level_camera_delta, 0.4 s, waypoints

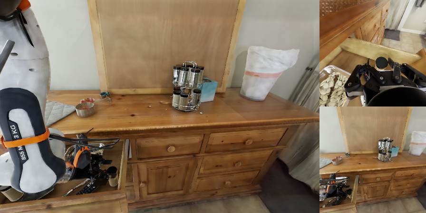R -190 534 375, 68 59 44, 52 3 -85, 70. Camera 369, 2 48 88, 100 -5 0

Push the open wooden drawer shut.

R411417384470477539499
